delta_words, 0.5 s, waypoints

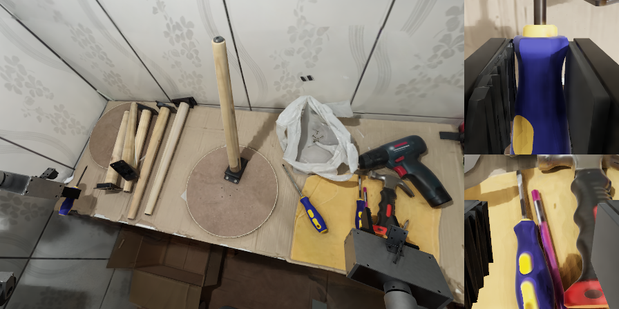R 207 584 70, 21 63 75, 93 10 -35, 44. L -610 555 166, 7 100 7, 98 -5 -22, 21. Camera 681, -19 90 40, 98 21 0

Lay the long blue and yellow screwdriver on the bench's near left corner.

R right 43 down 23 away 5 tipaway 1 cw 3 tipright 7 L left 94 down 39 away 24 tipaway 2 tipleft 12 close 21
